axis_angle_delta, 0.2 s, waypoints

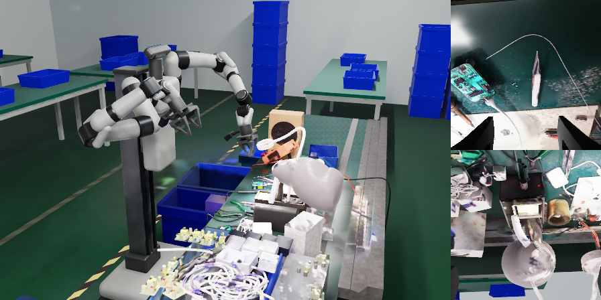R 279 -250 336, 58 3 -82, 0 100 4, 90. L 399 109 135, 26 -2 -97, 7 100 -1, 41. Camera 929 -1646 814, -33 88 -34, 94 35 0

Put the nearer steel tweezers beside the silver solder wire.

done
